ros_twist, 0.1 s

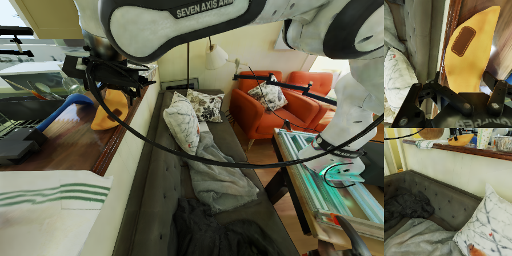R 834 166 787, 35 -12 -93, 84 49 24, 88. Camera 484 483 992, 18 -76 -62, -97 -25 3

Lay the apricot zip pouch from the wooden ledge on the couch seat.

twist: {linear: {x: 0.012, y: -0.003, z: -0.029}, angular: {x: 0.00, y: 0.00, z: 0.00}}
gripper: {position: 0.088}
